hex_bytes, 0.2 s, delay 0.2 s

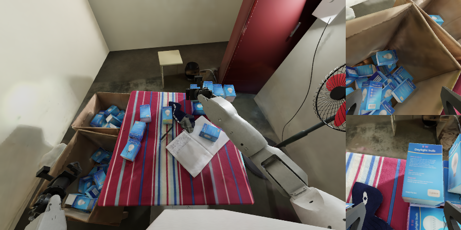R 139 637 586, -11 67 74, 99 4 12, 88. L -528 725 133, -31 63 71, 72 -33 61, 89. Base. Head 0 57. Camera 830, 0 84 54, 100 0 0

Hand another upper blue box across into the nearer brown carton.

76F8BD8C3720788876018800800800800800800000800800800800800
